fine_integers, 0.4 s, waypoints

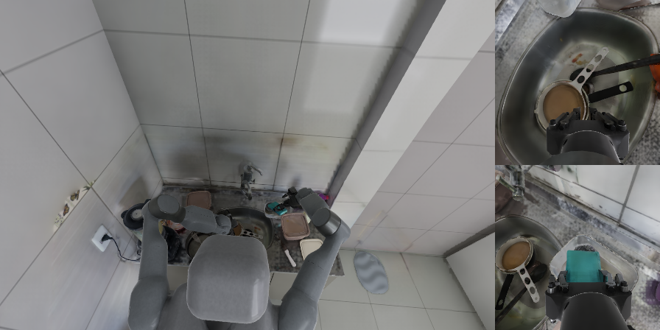R 675 -240 205, 27 41 -87, 66 -74 -15, 61. L 495 19 131, 28 -21 -94, -87 -47 -16, 19. Camera -97 -69 1400, 69 3 -72, 7 -100 3
67544,-24014,20475,-26055,-9434,-5820,6122,49511,1940,13109,26049,-16031,5541,1901

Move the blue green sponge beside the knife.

64265,-23058,24327,-26111,-9464,-5798,4996,49637,1878,15431,26079,-15993,5568,1968
